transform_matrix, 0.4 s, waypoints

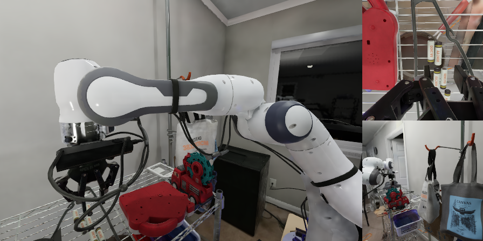R 455 559 112, -1 -1 -100, 6 100 -1, 36. Camera 59 636 385, 70 -70 -17, -71 -71 0
matrix: -0.998 0.059 -0.010 0.455 0.060 0.998 -0.008 0.559 0.010 -0.009 -1.000 0.112; gripper: 0.036

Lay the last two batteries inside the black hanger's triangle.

matrix: -0.999 0.050 -0.010 0.458 0.050 0.999 -0.005 0.561 0.010 -0.005 -1.000 0.116
